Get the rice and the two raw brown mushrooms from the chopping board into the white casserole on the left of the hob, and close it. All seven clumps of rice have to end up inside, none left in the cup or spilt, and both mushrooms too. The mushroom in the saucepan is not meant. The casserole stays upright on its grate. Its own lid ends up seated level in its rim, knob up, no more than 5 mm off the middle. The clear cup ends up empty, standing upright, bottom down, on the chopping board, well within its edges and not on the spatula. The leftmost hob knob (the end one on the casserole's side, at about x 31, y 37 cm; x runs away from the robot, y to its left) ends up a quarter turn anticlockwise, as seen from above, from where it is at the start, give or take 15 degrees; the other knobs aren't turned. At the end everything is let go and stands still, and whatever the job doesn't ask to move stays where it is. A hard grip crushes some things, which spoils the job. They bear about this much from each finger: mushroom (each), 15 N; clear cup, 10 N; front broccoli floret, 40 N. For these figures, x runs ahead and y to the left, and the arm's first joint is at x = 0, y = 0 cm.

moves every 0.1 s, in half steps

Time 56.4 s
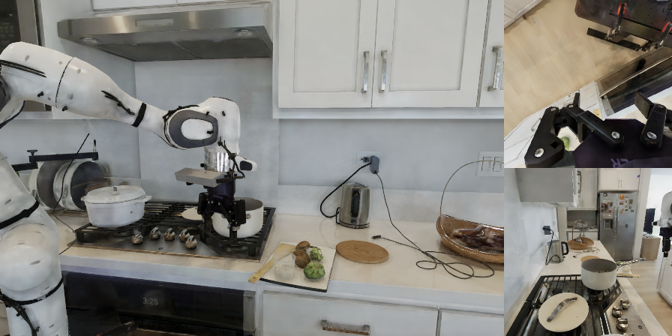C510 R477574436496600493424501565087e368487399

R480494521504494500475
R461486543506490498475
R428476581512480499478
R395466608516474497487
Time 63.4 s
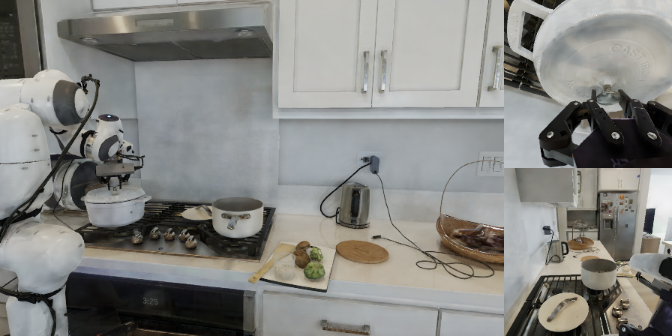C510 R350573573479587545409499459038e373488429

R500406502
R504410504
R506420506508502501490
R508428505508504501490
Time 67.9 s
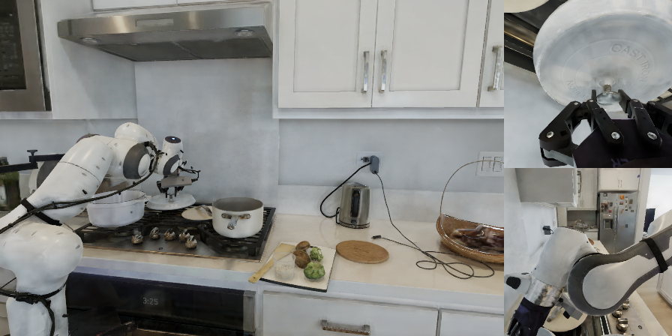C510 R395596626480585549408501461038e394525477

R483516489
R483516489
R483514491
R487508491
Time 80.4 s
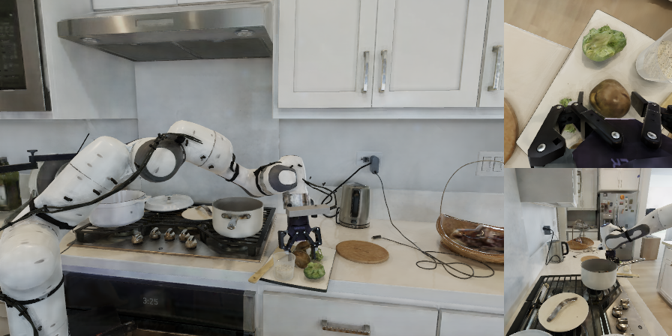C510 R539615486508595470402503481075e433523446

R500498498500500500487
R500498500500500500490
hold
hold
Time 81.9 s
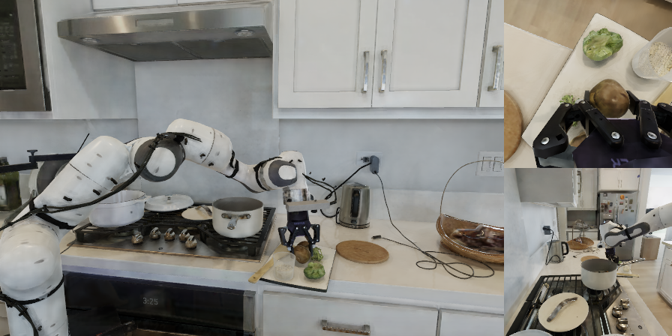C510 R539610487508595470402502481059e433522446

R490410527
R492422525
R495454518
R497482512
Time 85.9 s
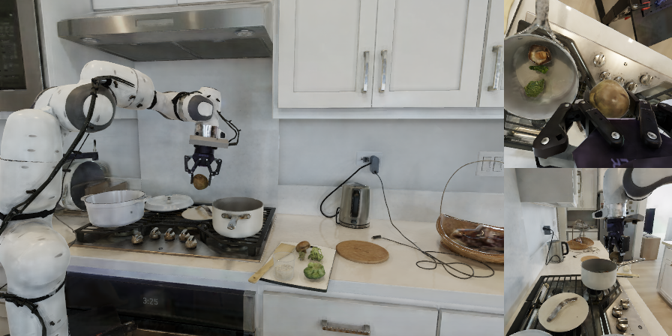C510 R446560533486599496403486481059e392491433

R329512561510508503500
R329512559510508503500
R331514561510508503500
R333514561512508503500
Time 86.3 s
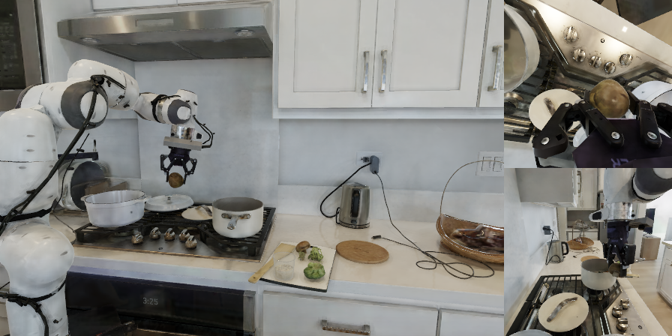C510 R419561545482598501403482481059e387490433

R333514561512508503500
R333512561512508503500
R335512562510508503500
R335512564510508503500
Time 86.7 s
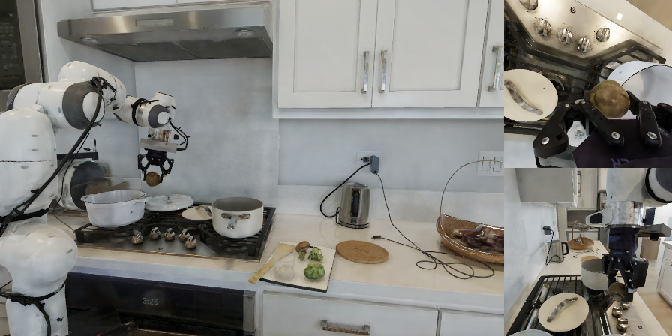C510 R393562557478597507404480481059e383490434

R336514570510506505500
R336516574512506507500
R342526576510506507500
R346532578510506507500
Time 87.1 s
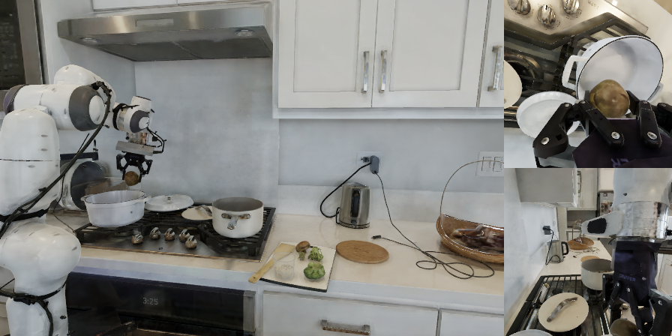C510 R368564567475596513404478481059e380491438

R374558569508506505500
R403584561506506502500
R436606545
R459620535
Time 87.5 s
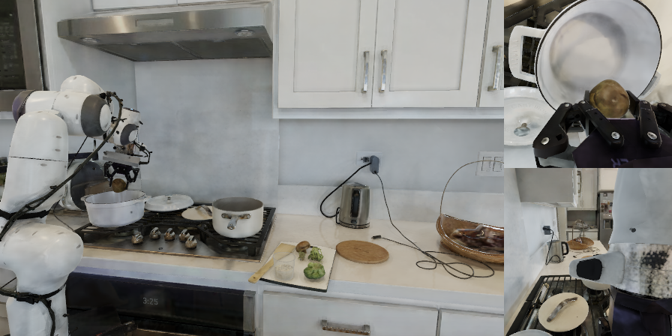C510 R352576576471595516405474481059e380495447

R470624526500504496500
R470622520500504494500
R473602514500502494500
R475582510502502494500
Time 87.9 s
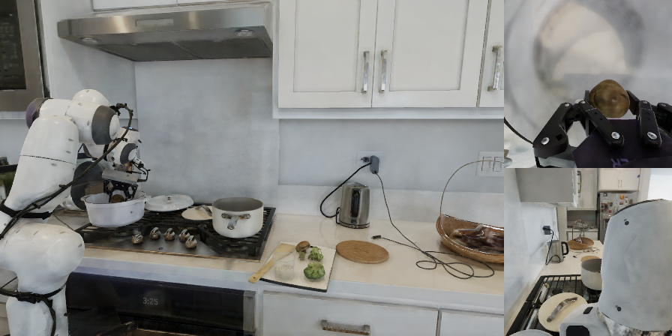C510 R348594579471595515405474482059e381500455

R479562508502502494500
R484550505502502494500
R490530501502502494500
R494516498502502494500
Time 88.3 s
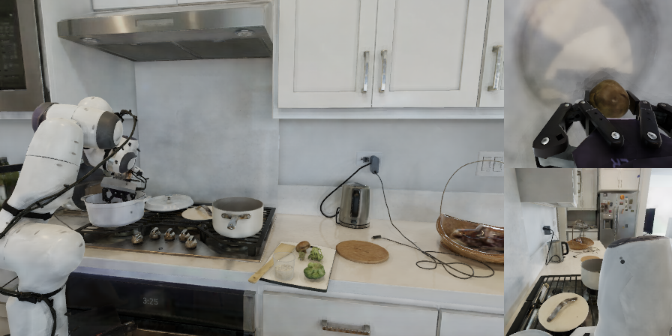C510 R345602581471594515405473482059e381502459

R498504496503502492500
R500498496503502492500
R500498496502502494500
R500496496502502494500
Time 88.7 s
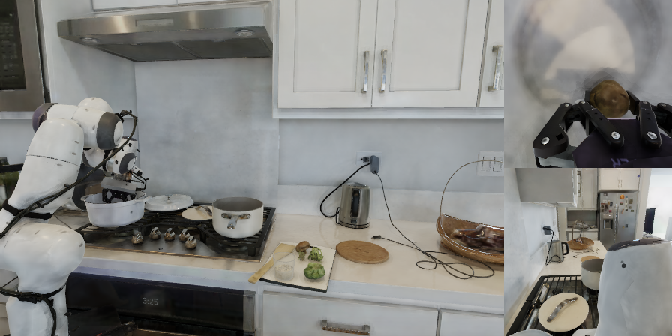C510 R346602581472595515405474482059e381503459

R498498494502502494500
R499498492
R499498490
R501496490
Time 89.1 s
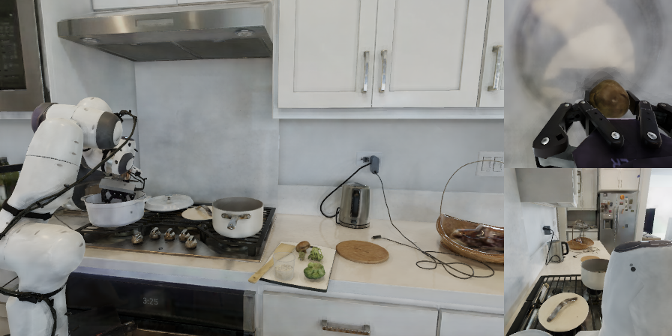C510 R345602581474595516404477483059e381502459

R503496492
R502496496
R502498498
hold
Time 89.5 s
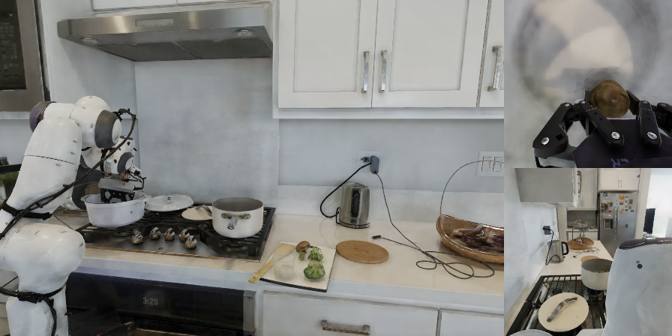C510 R345602580474595516404477483059e381502458

hold
hold
R502502502500500502527
R500500502500500502527
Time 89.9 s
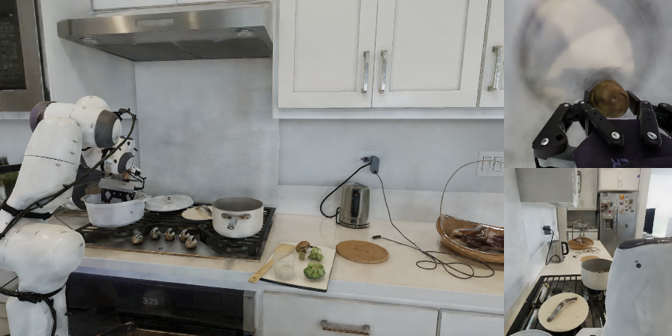C510 R346602580474595516404477483065e381502458

R498500502500500502524
R498502502500500502516
R496502502500500502507
hold
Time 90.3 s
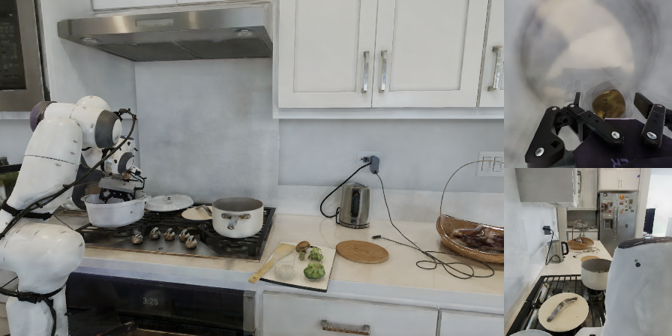C510 R346602580474595516404477483085e381502457

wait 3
R506472496
R515444491
R529392482
R540350471
